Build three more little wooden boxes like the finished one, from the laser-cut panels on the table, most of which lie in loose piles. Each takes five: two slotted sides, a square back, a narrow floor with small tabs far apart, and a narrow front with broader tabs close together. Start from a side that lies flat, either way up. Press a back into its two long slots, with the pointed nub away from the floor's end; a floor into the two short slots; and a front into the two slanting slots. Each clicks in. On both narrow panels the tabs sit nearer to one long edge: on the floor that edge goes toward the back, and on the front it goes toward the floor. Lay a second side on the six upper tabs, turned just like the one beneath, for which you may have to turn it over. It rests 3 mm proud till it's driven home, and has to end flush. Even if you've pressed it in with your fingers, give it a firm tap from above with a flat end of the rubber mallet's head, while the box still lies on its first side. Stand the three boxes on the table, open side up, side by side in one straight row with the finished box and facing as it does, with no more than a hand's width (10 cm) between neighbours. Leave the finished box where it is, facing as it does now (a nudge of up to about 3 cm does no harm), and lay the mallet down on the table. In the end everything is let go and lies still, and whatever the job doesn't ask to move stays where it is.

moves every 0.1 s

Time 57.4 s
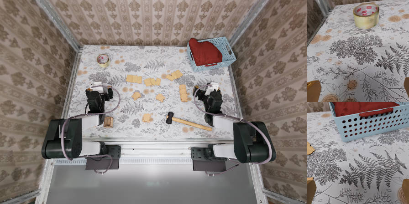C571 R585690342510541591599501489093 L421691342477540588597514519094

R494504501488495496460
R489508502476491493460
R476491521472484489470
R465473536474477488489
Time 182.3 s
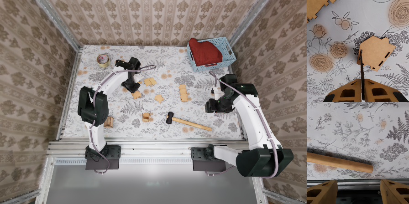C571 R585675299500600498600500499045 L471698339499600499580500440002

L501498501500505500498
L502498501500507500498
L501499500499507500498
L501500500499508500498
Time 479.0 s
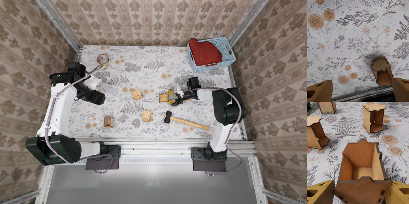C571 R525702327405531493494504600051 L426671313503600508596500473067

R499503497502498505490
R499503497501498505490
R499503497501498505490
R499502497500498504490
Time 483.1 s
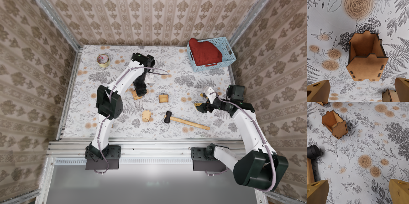C571 R567678316438566543558502581065 L478691337478597490540499409073

hold
hold
hold
hold
L502506500501504499500
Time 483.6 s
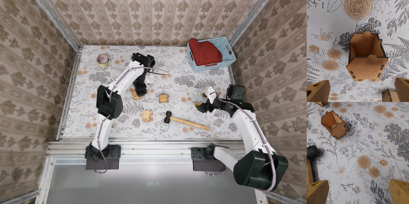C571 R567678317438566543558502581065 L478691337478597490540499408073

L503512500501507499500
L503512501501507499500
L501512502502506499500
L500510503503505499500
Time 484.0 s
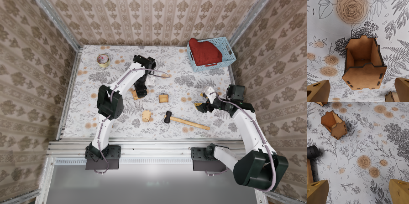C571 R567678317438566543558502581065 L479695336477597489535497406073

L499510502503504499500
L499507503504503499500
L500504504504502498500
L499502503504502498500
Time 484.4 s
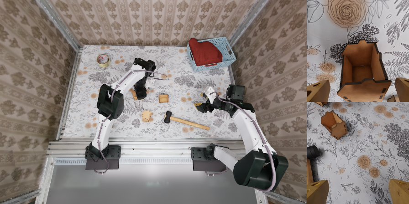C571 R567678317438566543558502581065 L478699335476596488533496406073

L499501503504502498500
L498501502504501499500
L499497503505501498500
L499494504505501498500
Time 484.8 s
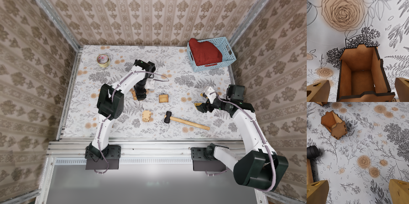C571 R567678317438566543558502581065 L478703335476596487532496405073

L499492504505501498500
L500490505505500498500
L499490504505500498500
L499490504505500498500
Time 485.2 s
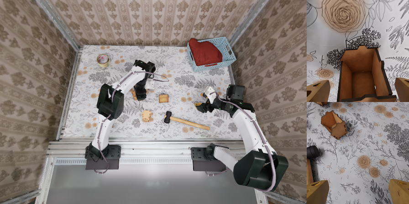C571 R567678317438566543558502581065 L478703335476596488532496405073

L499490503504500498500
L500492504504500499500
L500497503
L499501501
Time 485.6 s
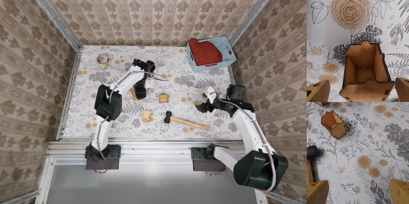C571 R567678317438566543558502581065 L478700336478597492532500405073

L499502499
L499502499
hold
hold
hold
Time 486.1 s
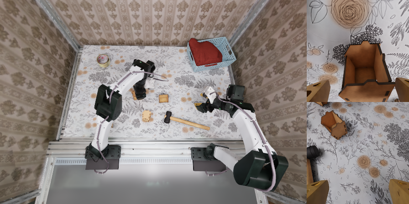C571 R567678317438566543558502581065 L478700336477597492532500405073

L500501500499500500469
L500501500499500500469
L500501500499500500484
L500501500499500500492
